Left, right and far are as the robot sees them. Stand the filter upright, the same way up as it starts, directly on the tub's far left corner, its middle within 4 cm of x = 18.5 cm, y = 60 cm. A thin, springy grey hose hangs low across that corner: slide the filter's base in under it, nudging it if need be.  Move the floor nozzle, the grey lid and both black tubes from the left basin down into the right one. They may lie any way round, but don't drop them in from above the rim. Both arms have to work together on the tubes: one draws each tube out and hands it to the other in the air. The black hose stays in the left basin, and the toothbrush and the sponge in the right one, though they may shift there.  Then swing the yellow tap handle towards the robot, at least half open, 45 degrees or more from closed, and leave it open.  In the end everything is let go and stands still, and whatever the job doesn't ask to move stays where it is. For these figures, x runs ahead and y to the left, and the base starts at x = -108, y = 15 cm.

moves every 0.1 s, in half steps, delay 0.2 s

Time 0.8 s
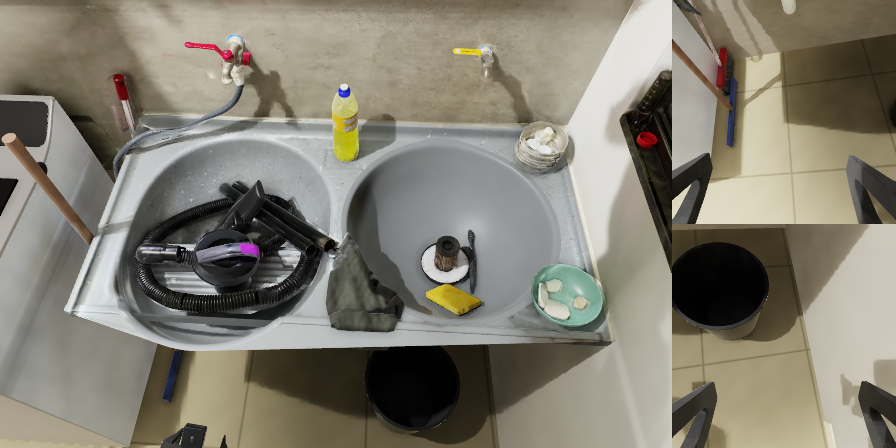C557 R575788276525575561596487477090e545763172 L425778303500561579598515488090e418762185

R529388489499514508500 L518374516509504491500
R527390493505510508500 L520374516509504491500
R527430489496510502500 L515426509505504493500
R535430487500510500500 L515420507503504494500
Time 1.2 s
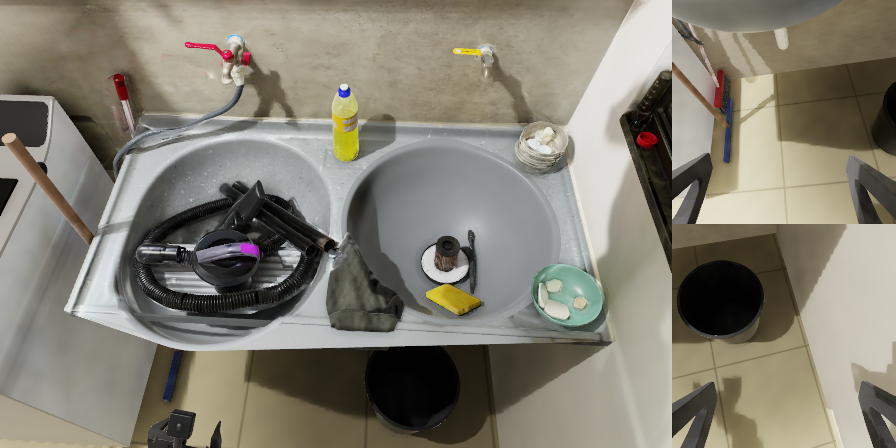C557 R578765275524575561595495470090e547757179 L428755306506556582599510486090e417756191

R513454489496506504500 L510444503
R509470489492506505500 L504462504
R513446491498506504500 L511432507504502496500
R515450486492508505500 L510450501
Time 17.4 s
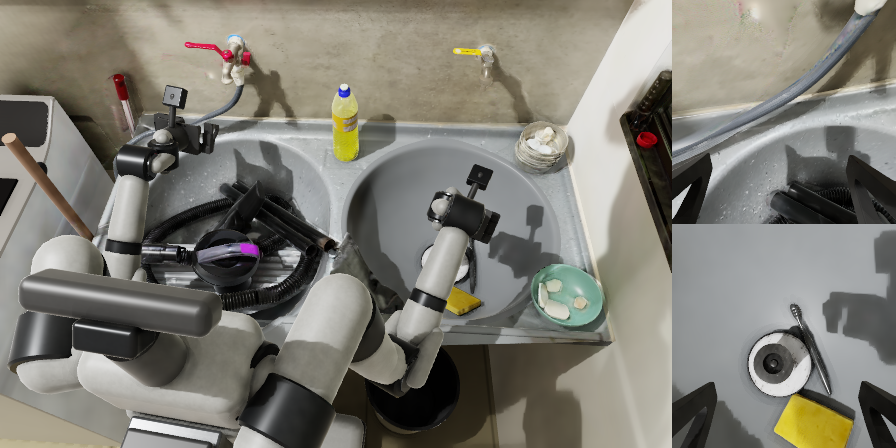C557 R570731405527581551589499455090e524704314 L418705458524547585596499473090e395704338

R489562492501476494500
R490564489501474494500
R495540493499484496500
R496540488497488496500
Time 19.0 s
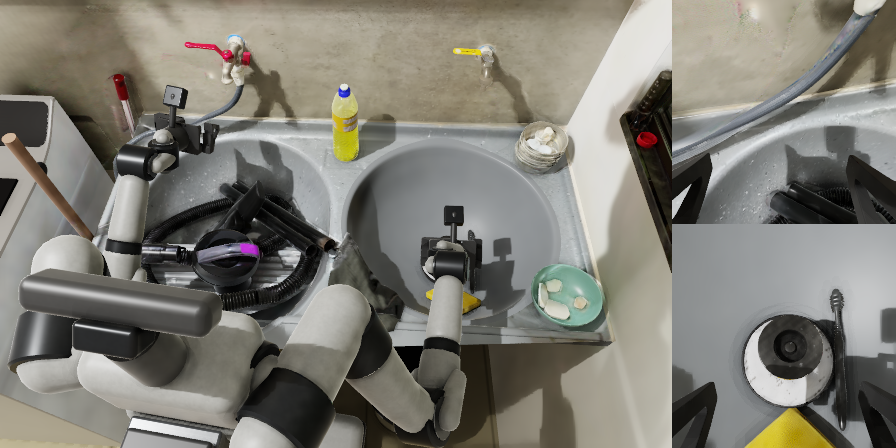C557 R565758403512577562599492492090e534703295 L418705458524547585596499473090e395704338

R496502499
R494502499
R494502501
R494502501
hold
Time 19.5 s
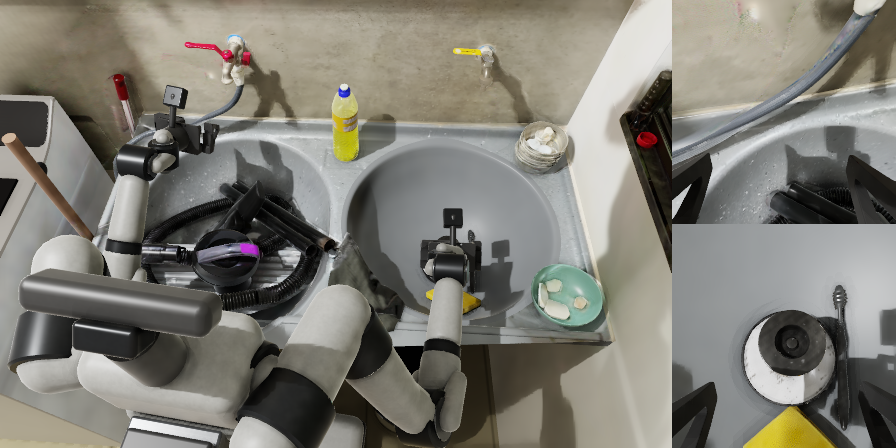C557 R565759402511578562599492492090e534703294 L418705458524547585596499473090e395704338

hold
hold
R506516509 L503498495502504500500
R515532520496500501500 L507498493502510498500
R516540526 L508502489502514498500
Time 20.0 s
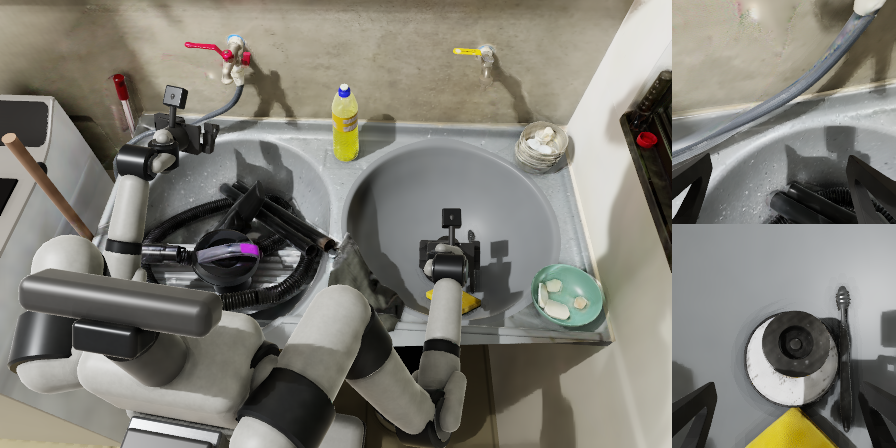C557 R565761402511578562599491493090e534703296 L418705458524547585596499473090e394704338

R515522542500500500500 L512498488502516498500
R509522545 L508496487502514498500
R509526545 L506496487502514498500
R504526538 L506496489504514497500
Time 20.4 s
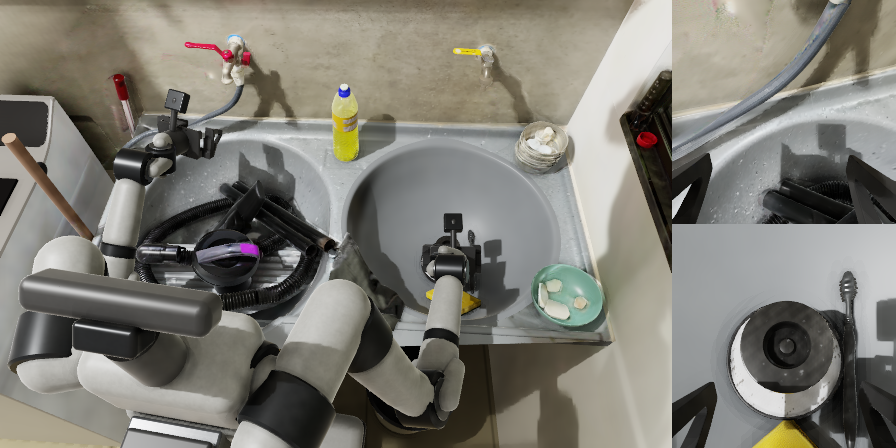C557 R569771406511580559599491493090e533701304 L421706456533546582593498463090e391704336

R500520536 L506498489504514497500
R498504529504498499460 L508498487502514498500
R497492519502498500460 L508496487502514498500
R498488511502500500467 L508494489504516497500
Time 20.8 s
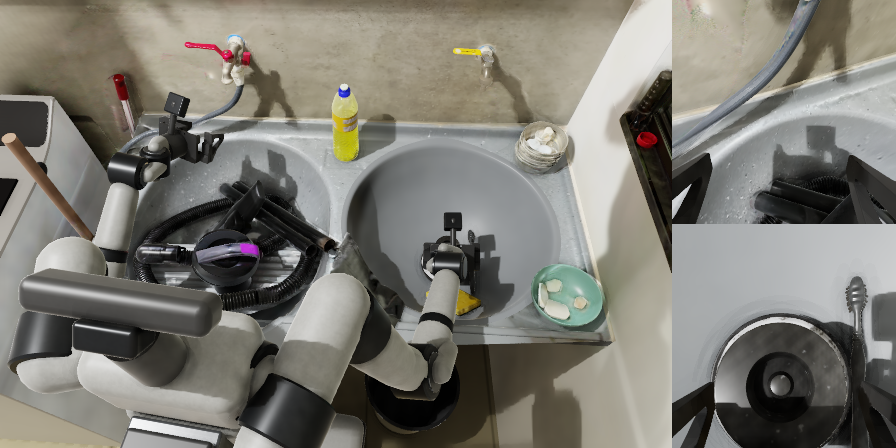C557 R570778411511580559599491493074e532700312 L423706453542545579589497454090e387704334

R501488508502500500482 L506496489502516498500
R501492504500502500482 L506498487502514500500
R503492504500502500482 L506496489504514499500
R497462505502492502490 L508498487502514498500
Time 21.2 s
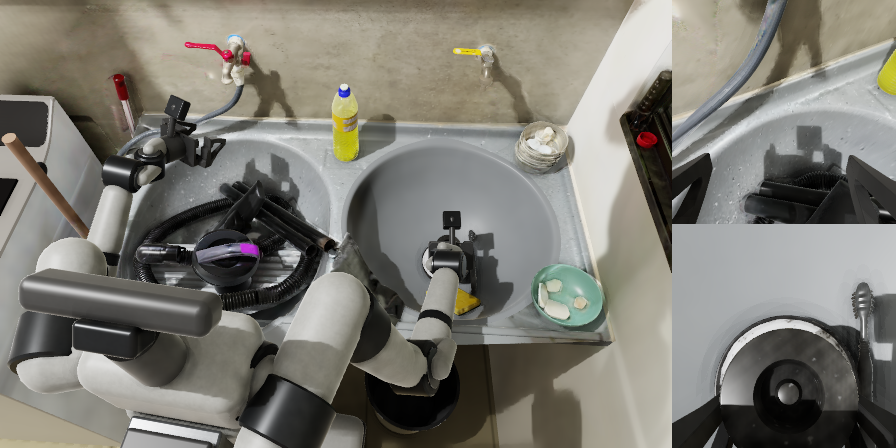C557 R570777412511580559599491494059e532699312 L425706451551543574583497445090e384703333

R493432505500482502490 L506498489502514498500
R501440506502484500490 L503498493502508498500
R498448502500484500490 L501498494502506498500
R482442503498480502490 L503496491502508498500
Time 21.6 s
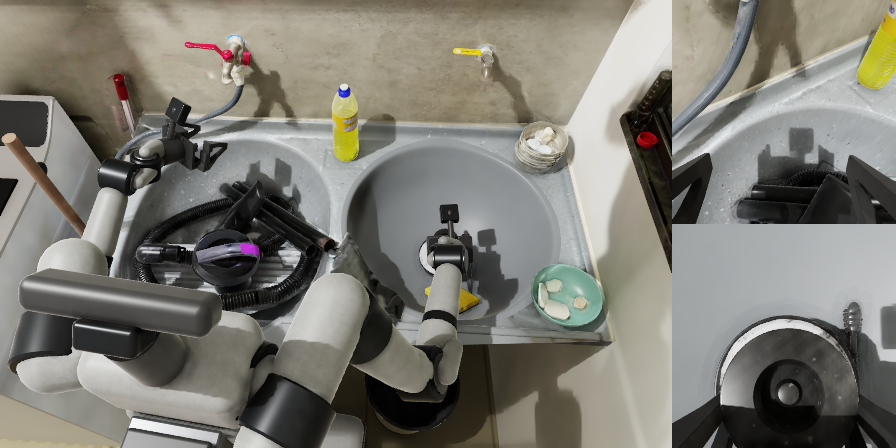C557 R568768414506579561599490503059e535698309 L427706449558541570578496437090e381702331

R475426510498476502490 L503496491502510500500
R487446510500484500490 L501496496500506500500
R486450512500486500490 L503498495500506498500
R468446513498480502490 L505498493502508498500
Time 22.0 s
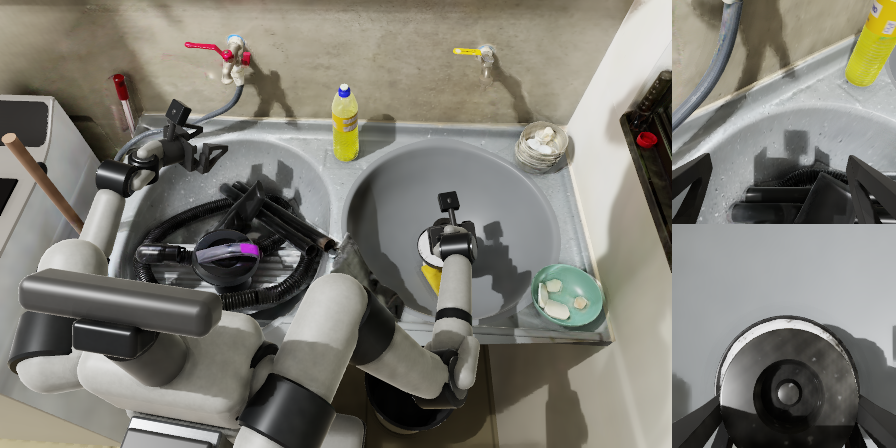C557 R565758415497580560598492516059e541694307 L428706447562540567574496433090e380702331

R459430521501476504490 L503496493502510498500
R479442520502484502490 L501498494500506500500
R480448517500486500490 L499498496500506500500
R464448516498480502490 L503498493502508498500
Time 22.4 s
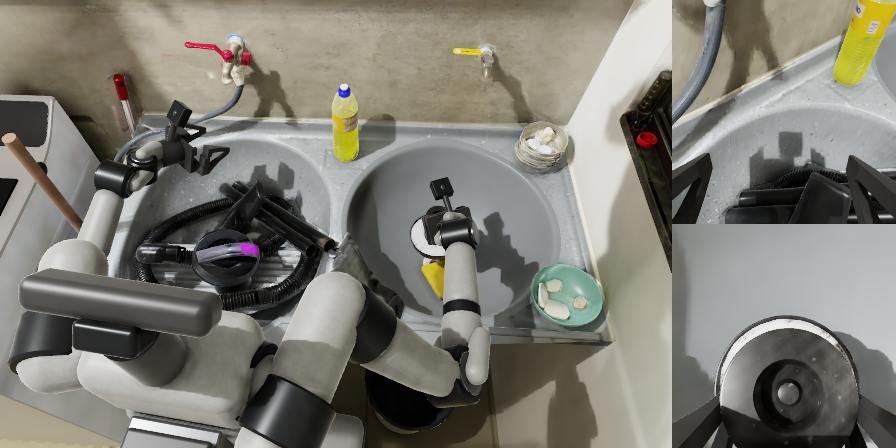C557 R559747418488580559595493529059e545689307 L430706446566539564571496429090e379701330

R457432523501476504490 L505498493502510498500
R477442520502484502490 L501498494
R477446518502484500490 L501498494500506500500
R462446516500480502490 L503496493502508498500
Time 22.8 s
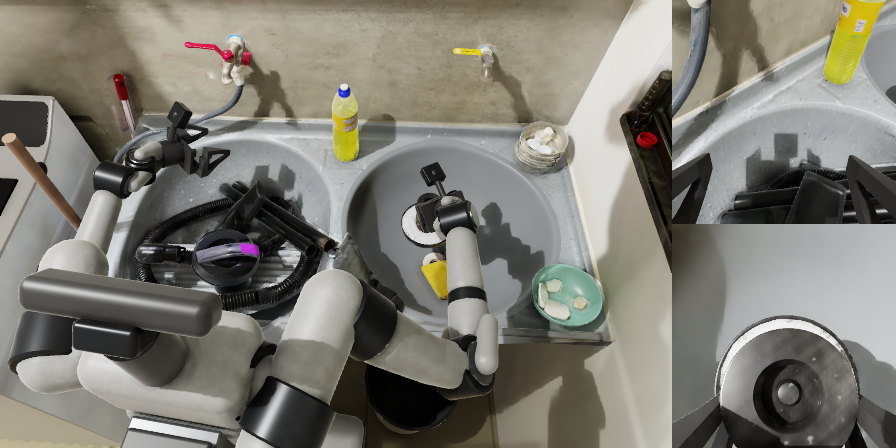C557 R553738421479580556591494541059e547683309 L431706445570538561567496426090e378701330

R453434520500476502490 L505496493502510498500
R475444518502484500490 L501500496
R472450517502484500490 L501498494502506500500
R455454511498478502490 L505496491502510498500
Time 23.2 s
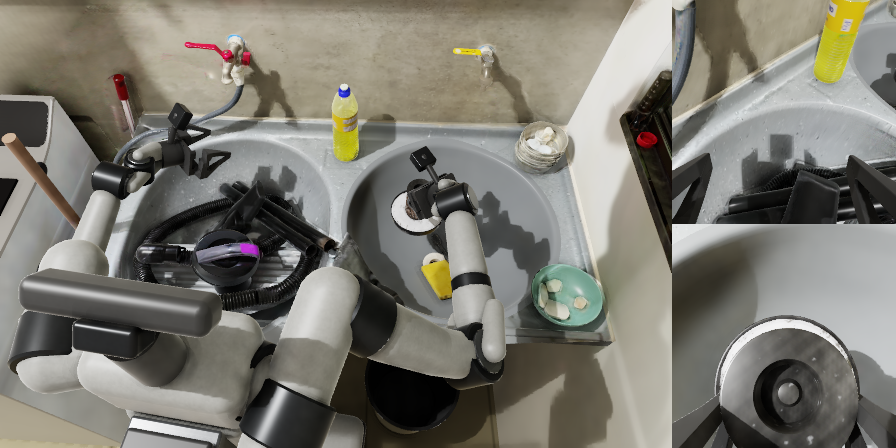C557 R546729424470580553585496553059e549678312 L432706444573537557563496422090e377700330

R446446515500474502490 L505500491500510498500
R447438521504474499490 L507500491502512498500
R442442519504474499490 L510498488502514498500
R435454512502474502490 L508498487502514498500
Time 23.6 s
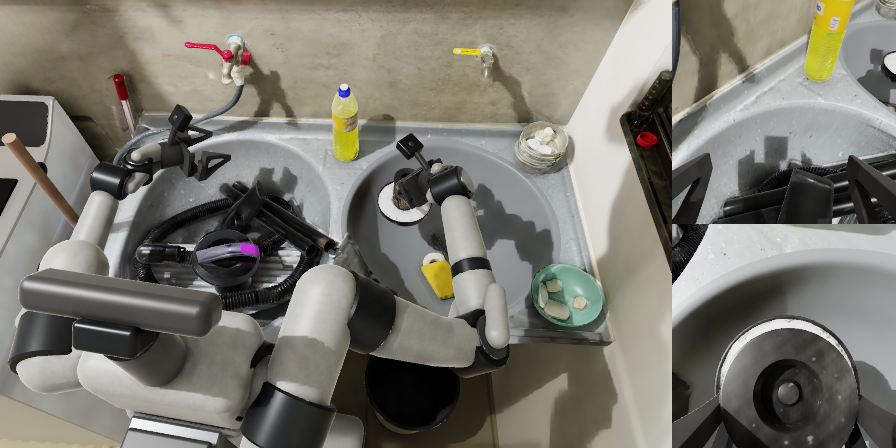C557 R536722425461580546575499566059e550673315 L433706442577535552557496418090e376700330

R435458510502474502490 L510498486502516498500
R429462509500474502490 L512498486502516498500
R429462509502474502490 L512502486502516498500
R429466509502476502490 L514496486502516498500
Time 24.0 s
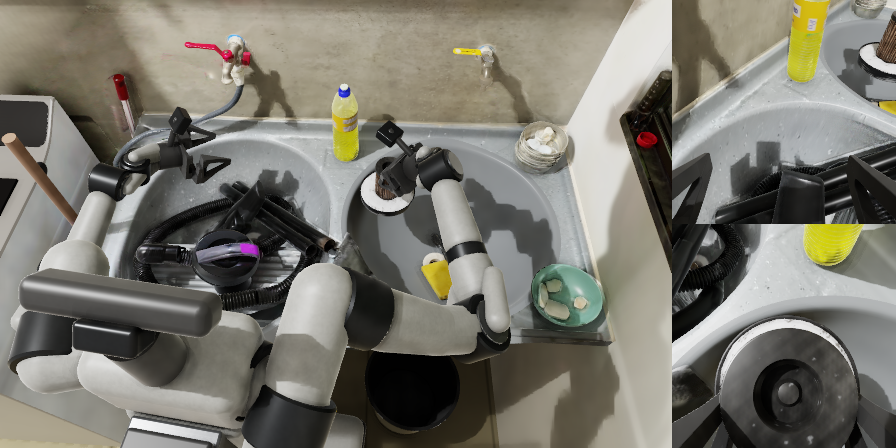C557 R524716426453580537562500578059e550670319 L435706439583534545549496413090e374699330

R430474505502476502490 L512498486502516498500
R426478504502476502490 L514496486502516498500
R427480501500478502490 L512498486502516498500
R427480501500476502490 L514496486502516498500
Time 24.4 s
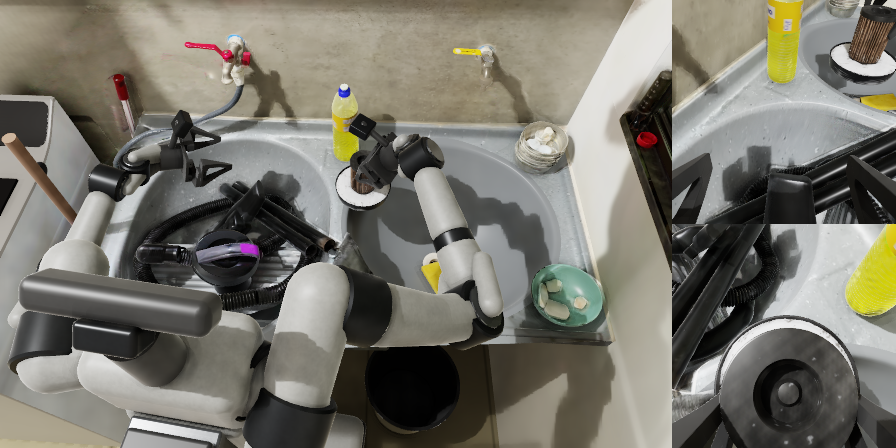C557 R510712427447579529549500587059e547668324 L437707437588532536539496408090e374698330

R428478503502476502490 L512496488502516498500
R428480503502478502490 L512496488502516498500
R427480501500478502490 L512498486502516498500
R425480500501476504490 L512498486502516498500
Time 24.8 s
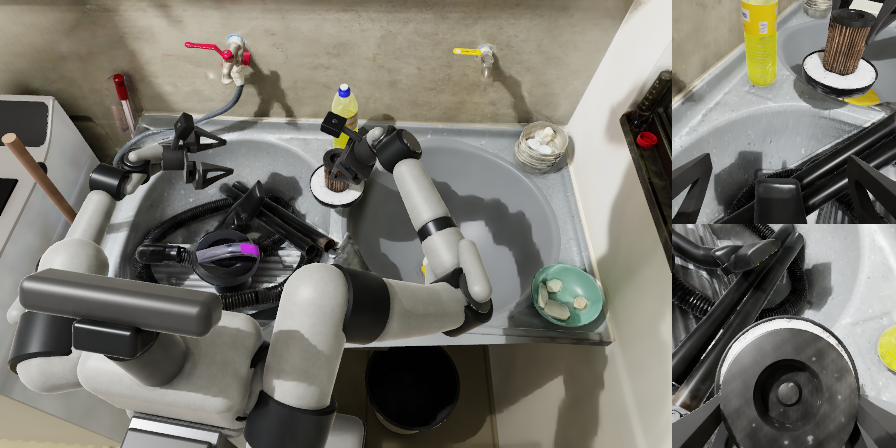C557 R495709426442579520534501594059e544668329 L439707434591530527529497404090e373697332

R427478501503476504490 L512498486502516498500
R427480501502476502490 L512496488502516498500
R425482502500476502490 L512496486502516498500
R452482502500486502490 L507496493502508498500
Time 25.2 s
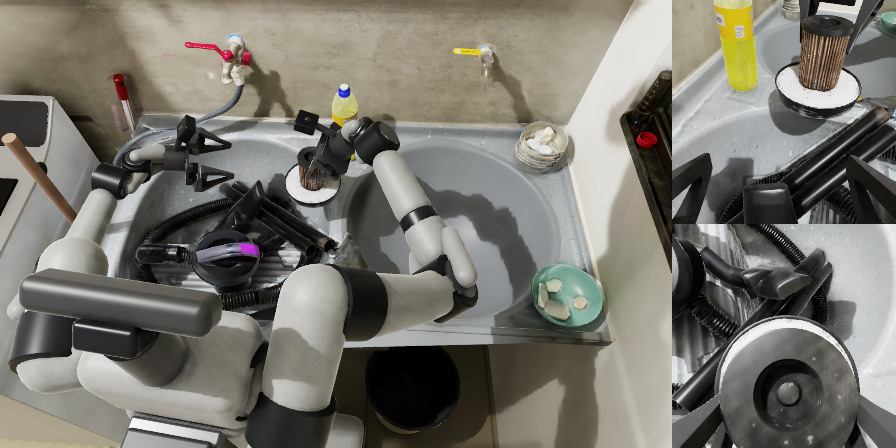C557 R481708426438578510518502598059e539667334 L442707431594529517519497402090e373696333

R460484502502488502490 L507496493502508500500
R462488500500486500490 L509498491502510500500
R453486499500486502490 L511496490502510498500
R467486499502490502490 L505496495502506498500
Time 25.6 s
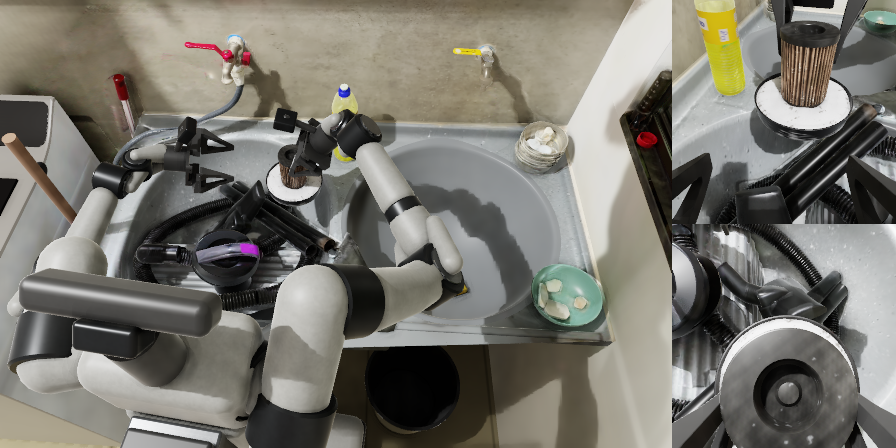C557 R473706426437577505509502600059e535667338 L442707430595528512513498401090e373695334

R476488500502492500490 L507496495500506498500
R478490499500492500490 L507496495500506500500
R474490500500492502490 L507496495502506500500
R478490501500494502490 L506496497
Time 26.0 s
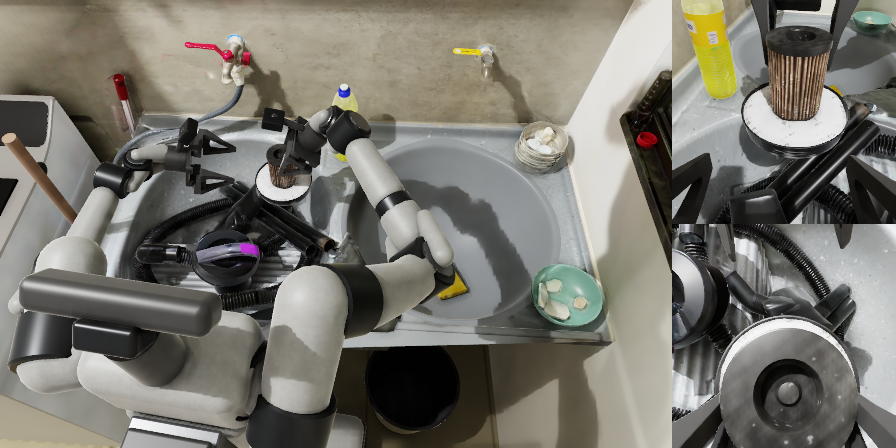C557 R467705426436577500502502600059e532667341 L443707428596527508509498400090e374695335

R482492501500494500490 L506498497500504498500
R482492499502492500490 L507496495
R482490499502494500490 L505496495502506498500
R484490499500494500490e495480509 L505496495
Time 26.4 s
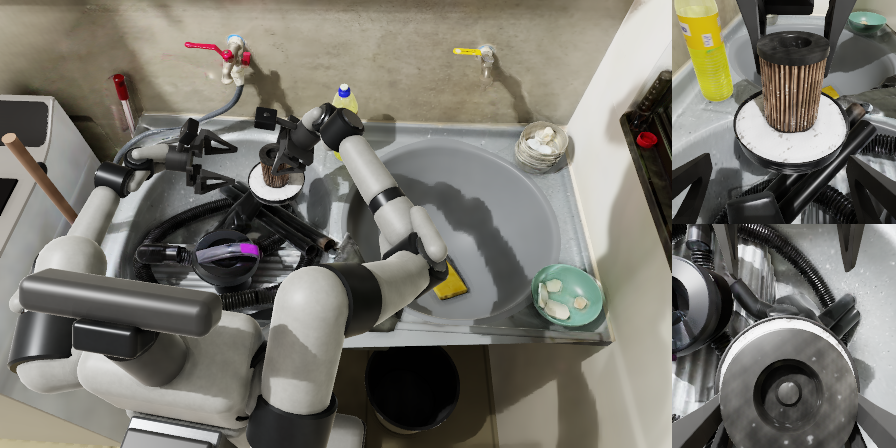C557 R463705426436577498499502600059e530666343 L443707428596527507507498400090e374695335

R490492500e499482506 L506496497
R494488503 L506496497
R496490503 L506496497
R494490503 L504496497
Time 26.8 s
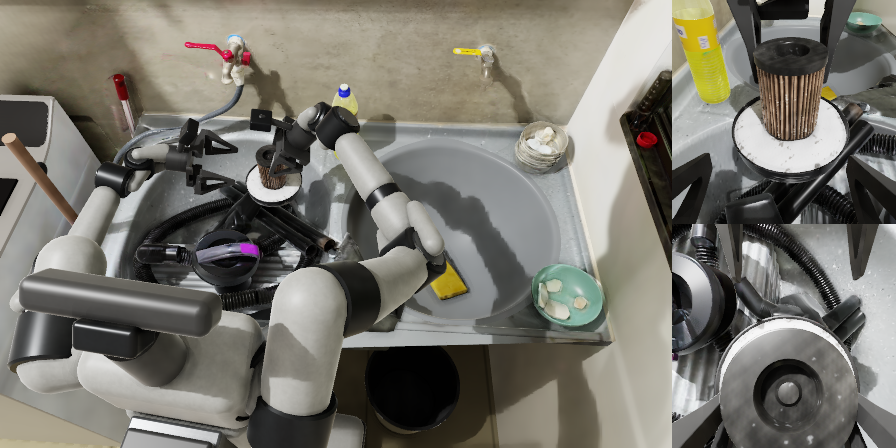C557 R463706425437578495496503600059e529665344 L444707428596526505506499400090e374695335

R494490503 L504496499
R496492501 L502496500
R498494500
R500496502
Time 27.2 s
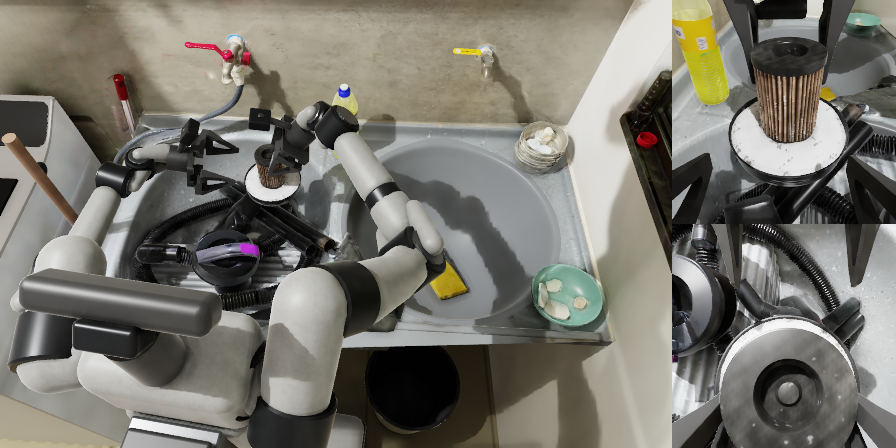C557 R462705425437577495496502600059e529665344 L444707427597526504505499400090e374695336

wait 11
L522502497498500502500
L543506491499498504500
L558510493497498505500
L558506497
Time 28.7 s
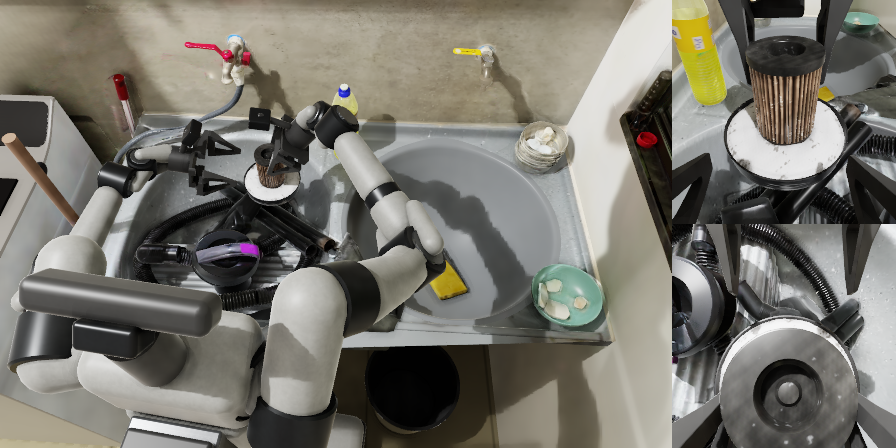C557 R462705425437577496496502600059e529664344 L448708426596527504505498400090e375695336

L557508501
L556510505500498502500
L550510506
L544508507
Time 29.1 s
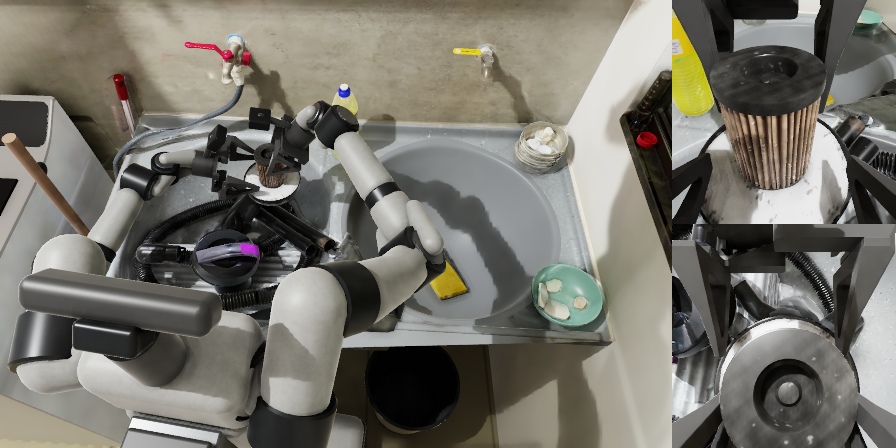C557 R462705426437577496496502600059e529664344 L460711425596528503504498400090e379697337

L523502506500496500460
L509498505500498500460
L499498504498498502466
L500498500498500500482
